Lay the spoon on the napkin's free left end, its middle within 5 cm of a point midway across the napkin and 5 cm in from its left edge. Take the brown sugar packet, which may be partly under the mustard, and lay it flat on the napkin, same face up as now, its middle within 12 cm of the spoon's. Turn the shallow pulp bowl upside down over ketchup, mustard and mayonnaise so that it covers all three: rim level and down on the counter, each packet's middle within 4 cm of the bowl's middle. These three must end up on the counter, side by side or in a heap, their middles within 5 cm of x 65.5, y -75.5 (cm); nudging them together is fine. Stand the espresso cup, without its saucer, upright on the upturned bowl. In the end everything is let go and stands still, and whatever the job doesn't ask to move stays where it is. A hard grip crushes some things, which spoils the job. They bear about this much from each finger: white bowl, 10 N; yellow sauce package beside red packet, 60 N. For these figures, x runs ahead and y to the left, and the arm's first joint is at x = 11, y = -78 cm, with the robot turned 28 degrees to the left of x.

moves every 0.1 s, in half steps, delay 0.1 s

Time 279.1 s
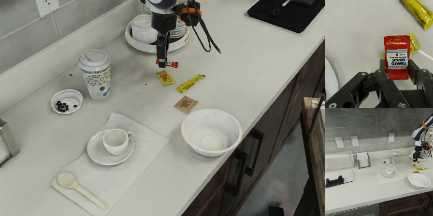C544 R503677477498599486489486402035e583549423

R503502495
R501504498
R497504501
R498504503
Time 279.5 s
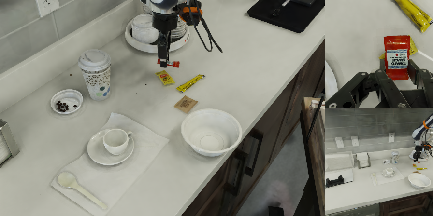C544 R504677476499599486489486402035e584549422

R497502505
R497502505
R496502502
R496502502
R496502502
R496502502
R527492496506524499490
R558480487510550495490
R586468477516570494490
R604454464517580492490
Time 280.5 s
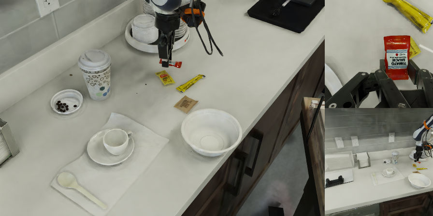C544 R507677477499599489475490404035e585547421

R603466457517578496490
R599482456515576498490
R572512465509552501490
R547536475504530500490
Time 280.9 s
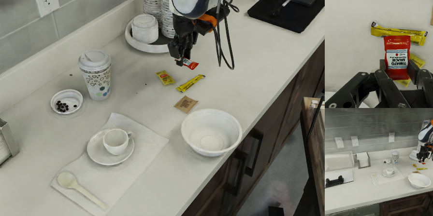C544 R520674474501600499441499419035e594540415

R525544487502514501490
R510546495502508501490
R503540499
R496536500
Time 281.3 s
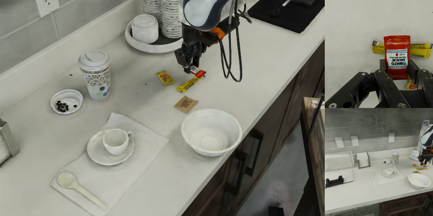C544 R525680472501600501434501425035e595539414

R494528498
R492524497
R490516496
R489512495
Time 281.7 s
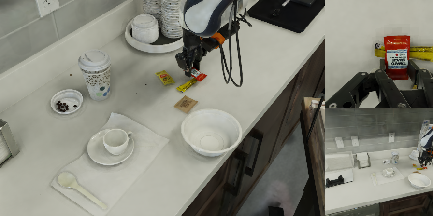C544 R526683472501600502434502425035e593540414

R489508495
R489508495
R489508495
R489508495
R490508496496502502514
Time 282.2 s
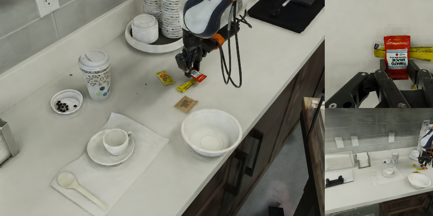C544 R525683472501600501433501426035e592540414

R494506498497500501514
R495502504499498502514
R497500505500498500506
R498498506
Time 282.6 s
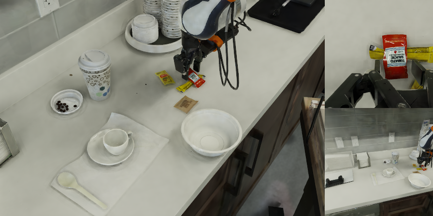C544 R525684471500600501433500426049e592540414

R500498504
hold
hold
hold
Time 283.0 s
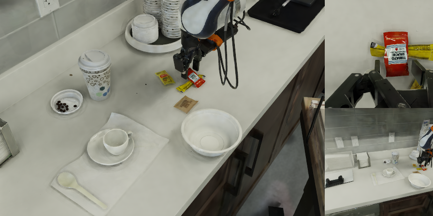C544 R524684472500600501433500426049e592541415

hold
hold
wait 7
R502476501
R502452501
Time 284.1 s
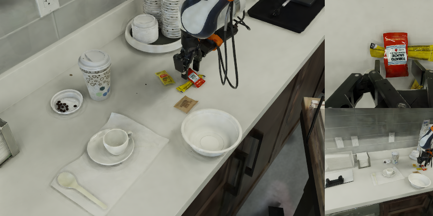C544 R524684471500600500433500426049e592540415

R476430497500516500500
R450412492500534500500
R412438486502556501500
R381474478503572499500
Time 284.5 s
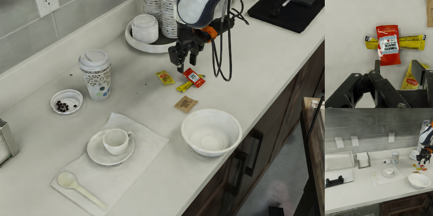C544 R518674471499600499424499434049e592540414

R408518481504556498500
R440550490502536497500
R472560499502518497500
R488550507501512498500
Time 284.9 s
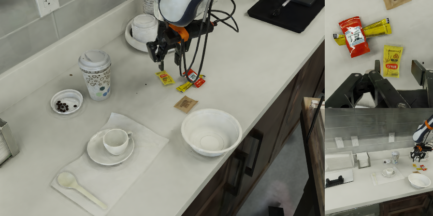C544 R508677468501600500413501451049e588542413

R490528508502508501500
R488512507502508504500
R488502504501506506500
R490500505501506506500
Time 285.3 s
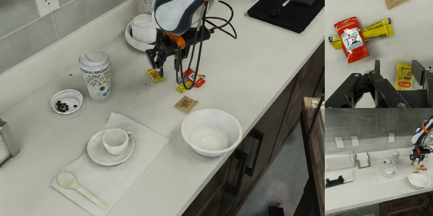C544 R508680468502600500412502452049e584545413

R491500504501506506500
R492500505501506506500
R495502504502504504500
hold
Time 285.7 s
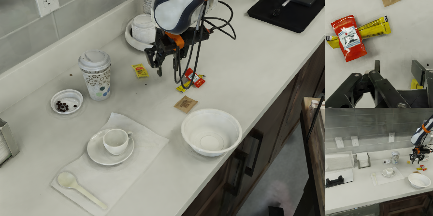C544 R506680469500600500411500454049e584545413

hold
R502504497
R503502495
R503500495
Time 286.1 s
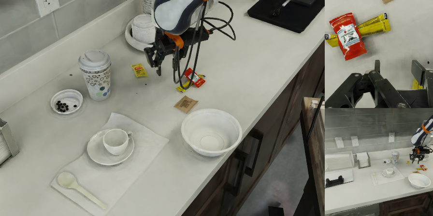C544 R506680470500600500411500454049e584545413

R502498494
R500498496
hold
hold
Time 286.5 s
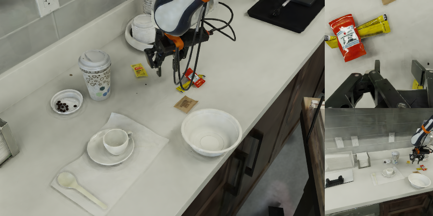C544 R506680469500600501411500454049e584545413

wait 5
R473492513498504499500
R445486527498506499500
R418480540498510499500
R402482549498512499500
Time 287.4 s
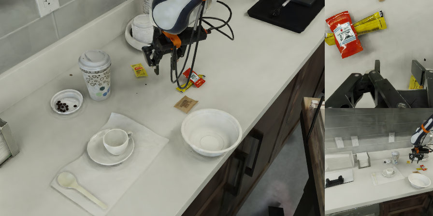C544 R502678471499600501410499456049e582547413

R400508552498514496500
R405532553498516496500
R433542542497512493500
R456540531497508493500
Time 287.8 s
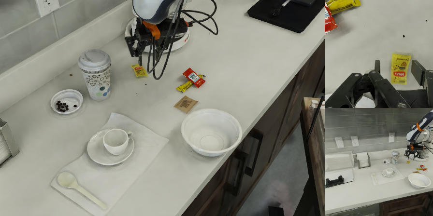C544 R491676475498600501408498462049e577551414

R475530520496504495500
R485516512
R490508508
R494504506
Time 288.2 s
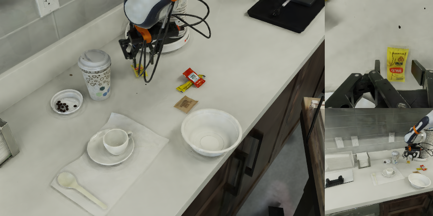C544 R487680478499600502407500464049e573556416

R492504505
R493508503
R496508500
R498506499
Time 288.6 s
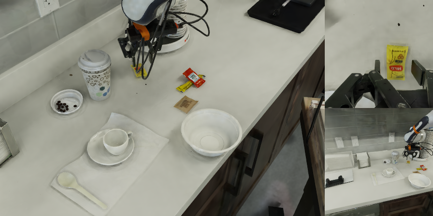C544 R486680479500600500406500465049e572557417

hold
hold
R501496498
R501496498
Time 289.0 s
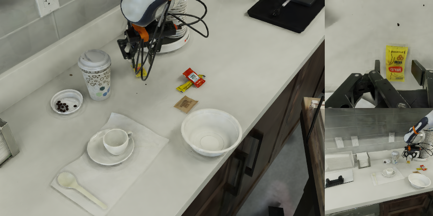C544 R486681479500600500407500464049e572558418

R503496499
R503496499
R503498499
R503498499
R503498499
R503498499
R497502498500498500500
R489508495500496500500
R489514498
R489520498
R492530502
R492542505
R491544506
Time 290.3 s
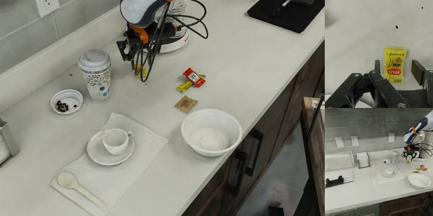C544 R486682477501600499407500464049e571559418

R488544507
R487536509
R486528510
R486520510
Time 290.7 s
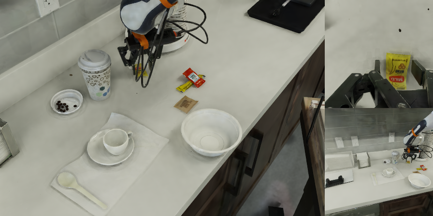C544 R486687477502600499407501464049e570561418

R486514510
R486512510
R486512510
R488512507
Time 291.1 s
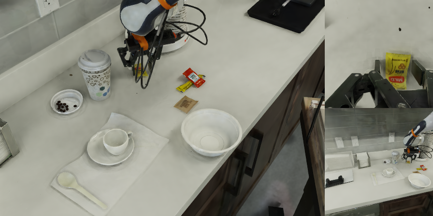C544 R486687477501600499407501464049e569561418

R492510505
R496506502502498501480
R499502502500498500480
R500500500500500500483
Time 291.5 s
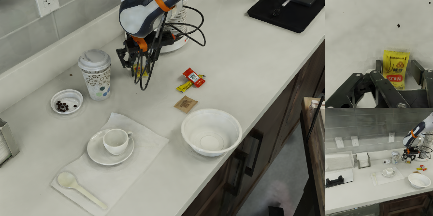C544 R484688478500600500407500463042e568563419

R504502500501500498493
R507502500501500498495
R507504500
R507504500
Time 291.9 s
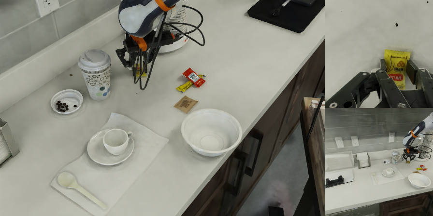C544 R484688478499600500407499463033e569562419

R507504500
R507504500
R507504500
R507504500
R507504500
R507486500
R507470500
R507446500
R507424500
R505424496
R504432493
R504448490
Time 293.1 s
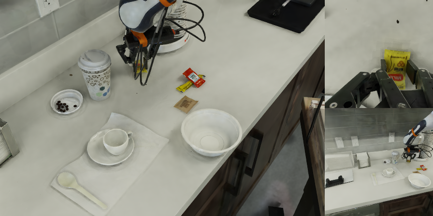C544 R484683479499600500407499463033e570561419

R504460490
R505468492
R505470492
R504470490
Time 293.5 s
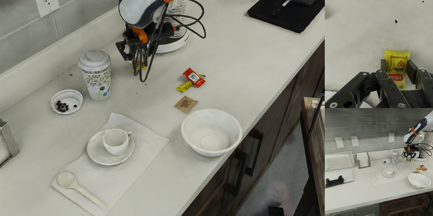C544 R484682479500600500408500462033e571559418

R503476492
R503486495
R503496499
R503504502
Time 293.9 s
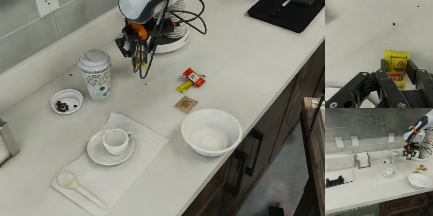C544 R485678478500600500407500462033e572558417

R501506503
R498506503
R495504504
R493502503
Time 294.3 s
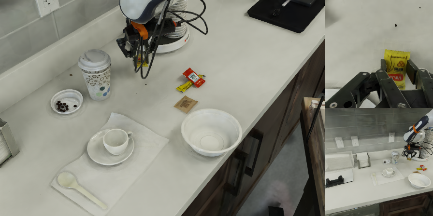C544 R485678478501600500407501463033e573557417

R493502503
R493502503
R493502503
R493502503
R546490480500480500490
R599476456500460500490
R647460433499442502490
R679442413496432502490
R694450401495428504490
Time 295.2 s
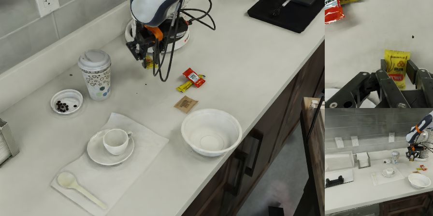C544 R499677475503600502417504444032e581549415

R698464394494424506490
R648498414496444507490
R594524439496466507490
R546534465498482506490
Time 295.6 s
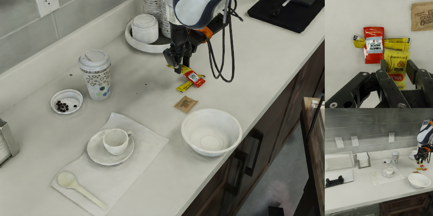C544 R521675463502600500436502423032e595538412

R517540485500490504490
R504536493500492504490
R499532497500494504490
R497526501
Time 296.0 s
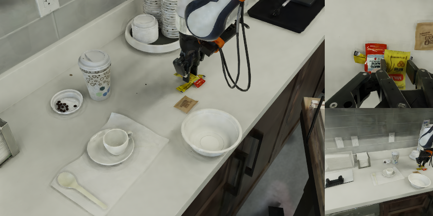C544 R523680461502600501439502421032e596537411

R497522501
R497514501
R497508501
R497506501495498504490
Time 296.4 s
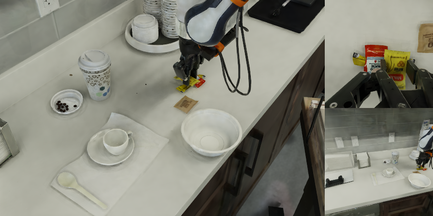C544 R524682461502600502439503420032e595538412

R496504500495498504490
R496504500495498504490
R496504500
R497502501498500503515
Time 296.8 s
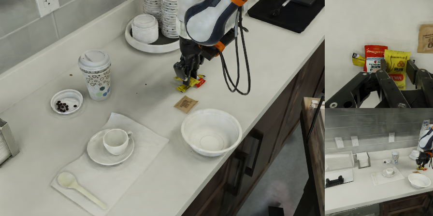C544 R523682461501600500440501420032e595538412

R497502501499500502515
R498502499500500500515
R498500499500500500507
hold
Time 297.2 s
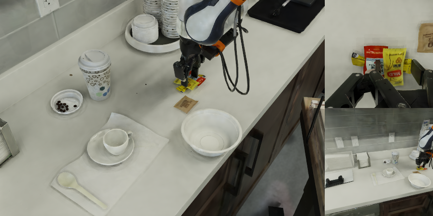C544 R523682461500600500440500420047e595538412

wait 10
R500474500
R500450500
R500436488500526500516
R503428473499550497516
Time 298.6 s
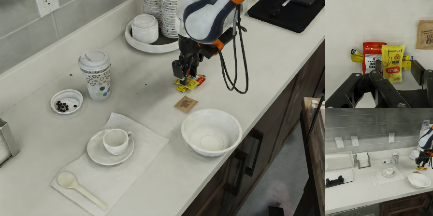C544 R521680462499600500438499421050e596538412

R507436459499576497514
R508450450500590496505
R512464444500598496500
R516476441502600494500
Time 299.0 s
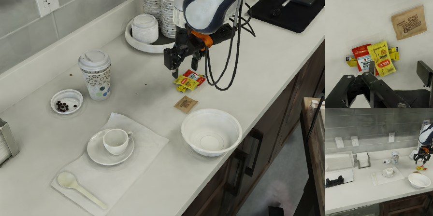C544 R518672457497600499411497454064e600535409

R519484441500602493500
R519488441500604493500
R519494444499604494500
R519498448500604496500
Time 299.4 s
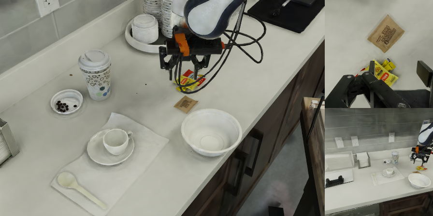C544 R517671449498600499400498505064e602534407

R520512451500602496500
R517524454502600497500
R518536469502568497500
R516546482504540498500
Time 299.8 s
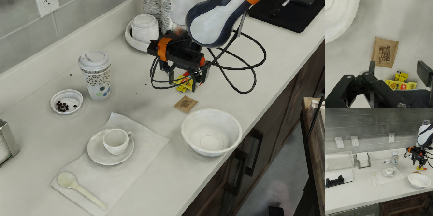C544 R518674442499600499414500551064e601534405

R514544493504518498500
R511538498502510497500
R509526496501506498500
R506514494
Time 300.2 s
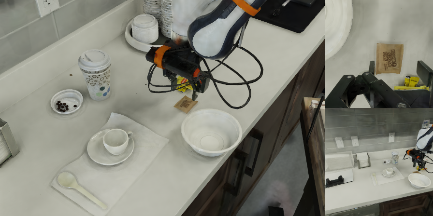C544 R519679442500600500417500556064e599535405

R503506495
R504502493
R504502493
R504502493
